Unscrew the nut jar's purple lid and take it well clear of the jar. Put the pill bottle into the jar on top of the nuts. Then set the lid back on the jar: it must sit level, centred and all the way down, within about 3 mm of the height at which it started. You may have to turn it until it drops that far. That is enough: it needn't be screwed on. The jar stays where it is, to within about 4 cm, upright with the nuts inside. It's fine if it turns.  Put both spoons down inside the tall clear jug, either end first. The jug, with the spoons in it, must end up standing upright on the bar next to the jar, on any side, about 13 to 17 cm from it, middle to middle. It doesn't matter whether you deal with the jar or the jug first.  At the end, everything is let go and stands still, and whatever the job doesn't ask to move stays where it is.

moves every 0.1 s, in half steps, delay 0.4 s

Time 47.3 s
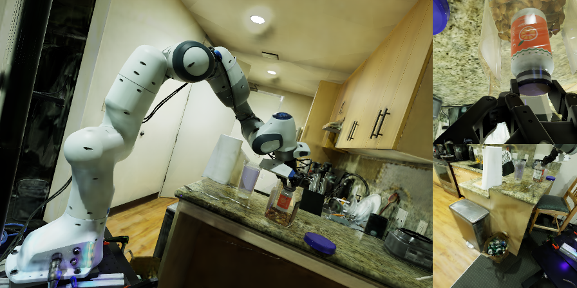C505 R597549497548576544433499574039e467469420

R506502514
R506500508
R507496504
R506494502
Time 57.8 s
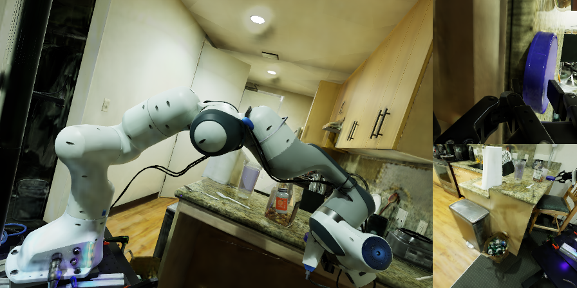C505 R625584451522542588510409541035e502505394

R496504499500498500476
R498502499498498499476
hold
hold
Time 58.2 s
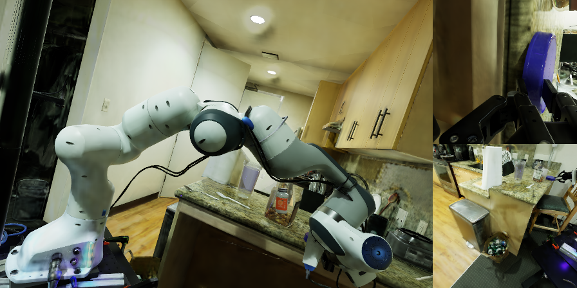C505 R625584451522542588510409541024e502505394

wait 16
R489448503502502501490
R478396506504506499490
R456348511511512497490
R436316514516518496490
R417308517519522497490
R402318519519526497490
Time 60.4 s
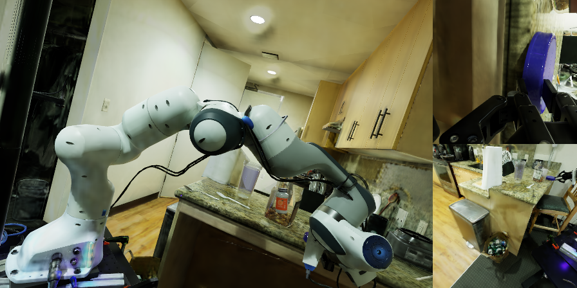C505 R624581451521542588509409541024e500501394

R390344540522528496490
R380366561522530494490
R377414593521532493490
R378454614516534494490
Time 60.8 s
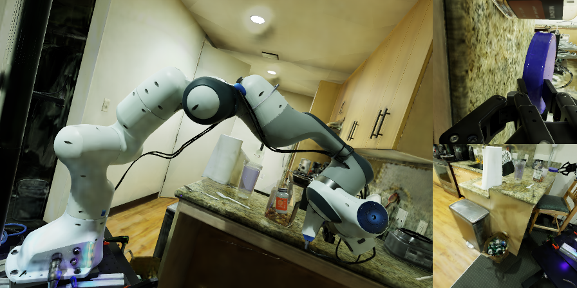C505 R617554454528534590508406533024e488486396

R384500630514532495490
R390530638511530497490
R425534594506524500490
R459526545500518500490
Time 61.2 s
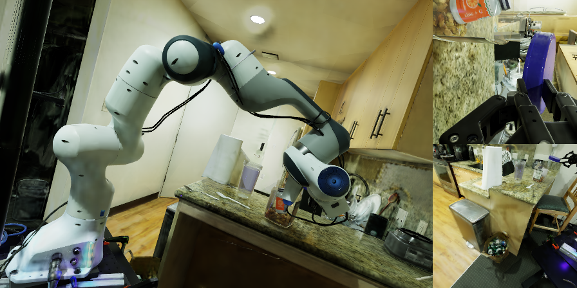C505 R602534467539519590507402518024e471471403

R489512503498514501490
R508500486499512502490
R511498489499510502490
R510498492501510502490
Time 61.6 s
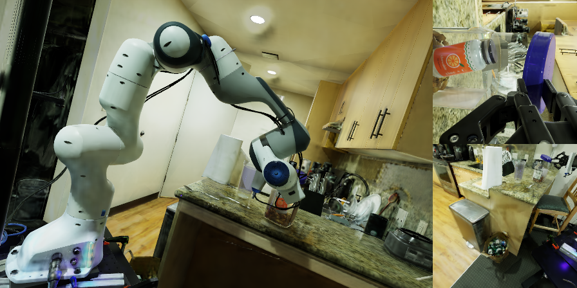C505 R587538486546514588506401512024e460465411

R507498498500508500490
hold
hold
hold
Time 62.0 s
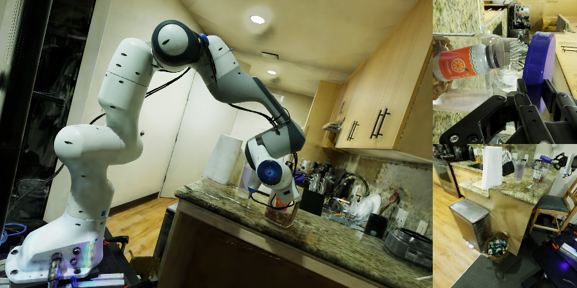C505 R588538484549514586507401512024e458465412

hold
hold
hold
hold
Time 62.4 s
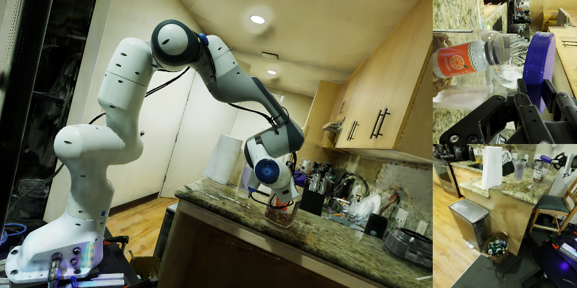C505 R588538484551514585507401512024e458465412

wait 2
R499514502
R499528502502500501490
R501532504504502499490
R506534510
R510526515
R513518520
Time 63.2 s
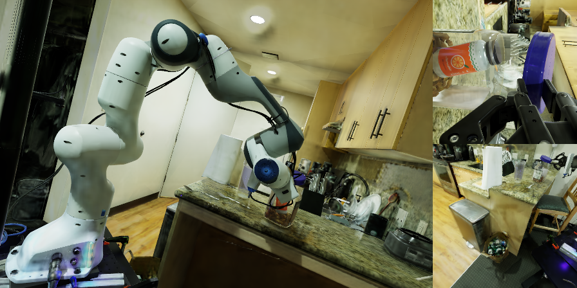C505 R587539484551514585507401513024e458465412

R515510521496498505490
R518506519487498509490
R518502519480498513490
R514500518474496518490
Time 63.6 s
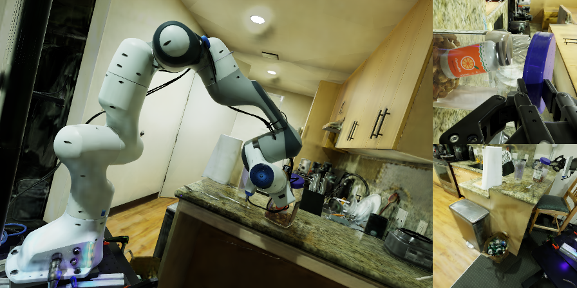C505 R587543484552514584507401512024e459465412

R512496518471498521490
R508494515469498523490
R506500510474500520490
R504510507477500516490
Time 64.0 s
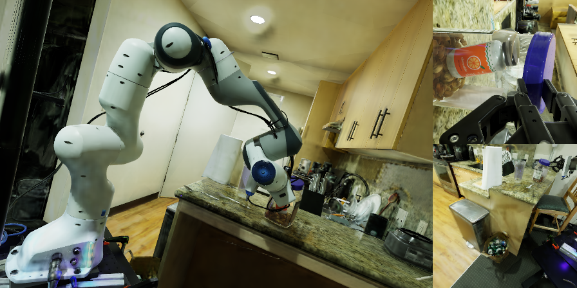C505 R588544485552522583511403520024e459465412

R501522502486500513490
R502526501491498510490
R502526501494498507490
R502526501494498507490
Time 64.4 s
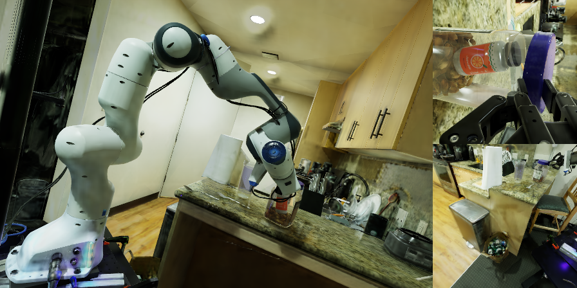C505 R589543487549538578519408533024e458465414

R502526501496500507490
R502526501496500507490
R502526501496500507490
R502526501496500507490
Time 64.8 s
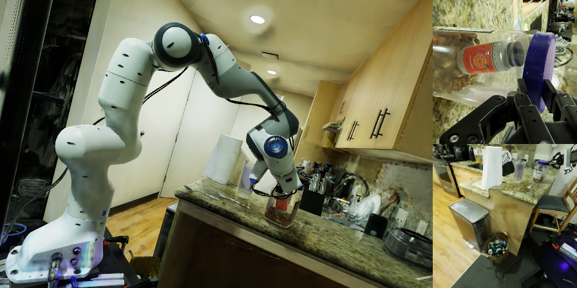C505 R589543487549539578520408534024e457465414

R502526501496498505490
R504518501
R504502501
hold
R502500501500498500514
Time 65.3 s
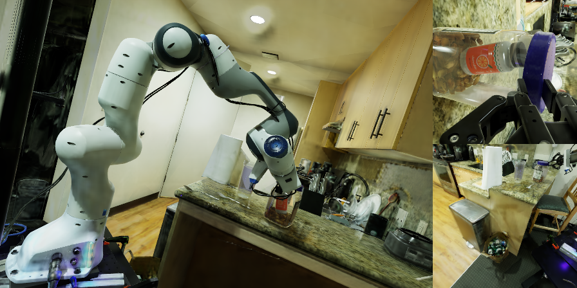C505 R589546487548542577522409536024e458465414

R502500501500498500506
R501500502502498501506
R501496502
R499494502
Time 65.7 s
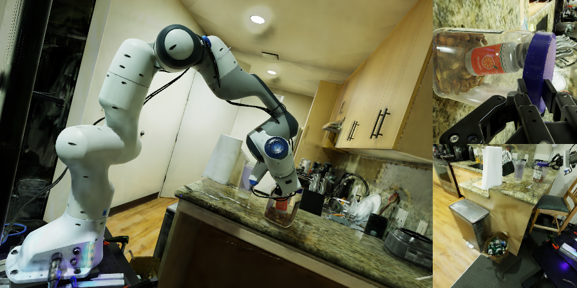C505 R589546487548542577522409536024e459465414

R499494504
R499494504
R499494504
R499494504
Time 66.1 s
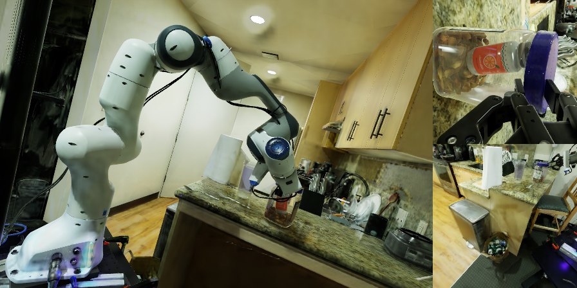C505 R589547486547543577522410536029e459465414

R499494504
R499494504
R499494504
R499494502
R499494502
R502496501
R502496501
R502496501
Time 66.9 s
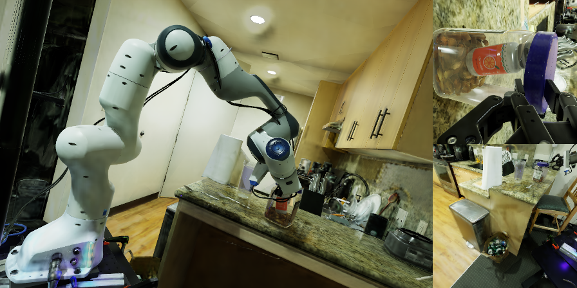C505 R589547487546542578522409536029e459465414

R502496501
R502496501
R502496501
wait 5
R493494488
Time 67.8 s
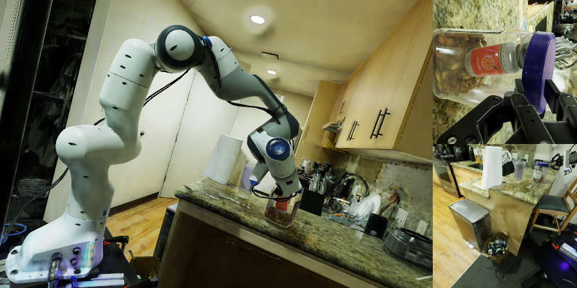C505 R589546487547542578522409536029e459465414

R485490477
R456488469490494508509
R428490466481486516509
R393512490465472530507
R368532512454462541500
R357550531445456549500
R357560540442456553500
R363562546440454552500
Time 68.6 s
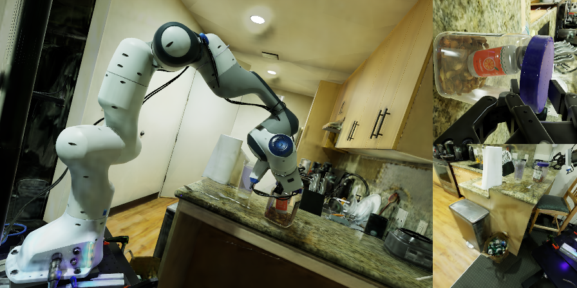C505 R584545485539548579524412542038e456464415

R373558548443454551500
R385556549443454551500
R393556552445454551500
R398558553445452551500
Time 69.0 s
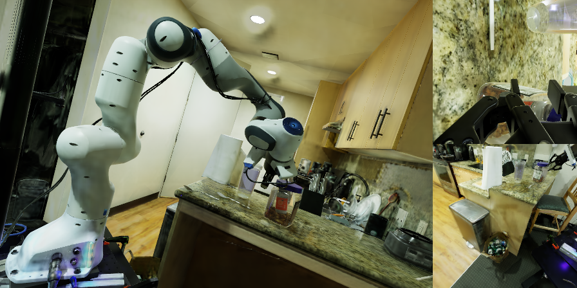C505 R561552492504574567529435571038e453463417

R402558554445452551500
R406558557445452551500
R410558558444452553500
R449542544461468537500
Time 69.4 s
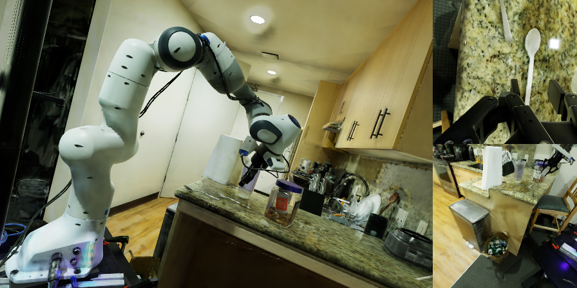C505 R540560499469587539520466592038e461467419

R488528528476484520500
R519512507490496508500
R527496491493500502500
R524488488
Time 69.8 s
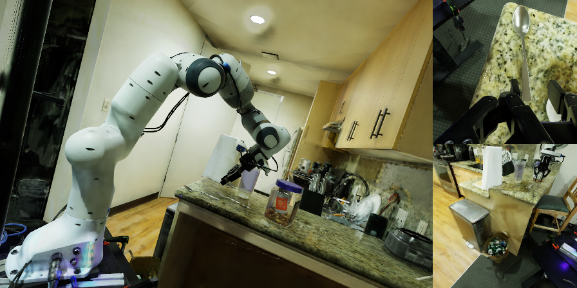C505 R521568508441581504500495600038e477476425

R518490488
R512496493
R505502497
R500506500
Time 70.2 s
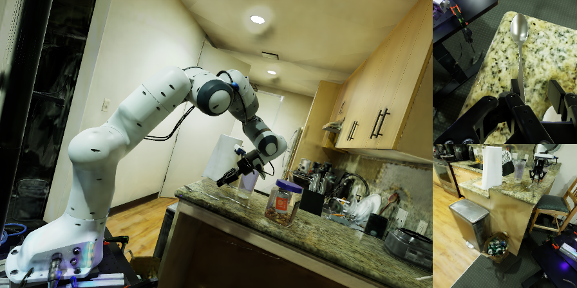C505 R522570509437578500499499600038e484483429

R498506501
R497504503
R498500501
hold
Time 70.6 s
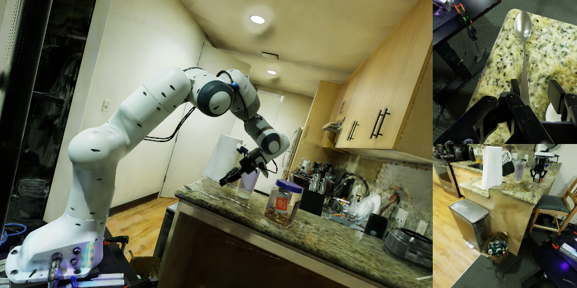C505 R524569508438579499499501600038e484483429

hold
hold
hold
hold
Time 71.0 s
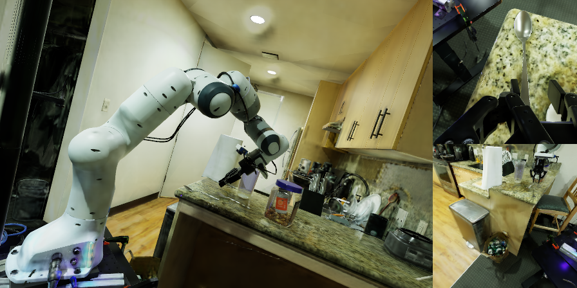C505 R523569509438578499499501600038e485484430

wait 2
R492526500501500498491
R485548500501500498491
R481562501501500498492
R483568502
R487564503
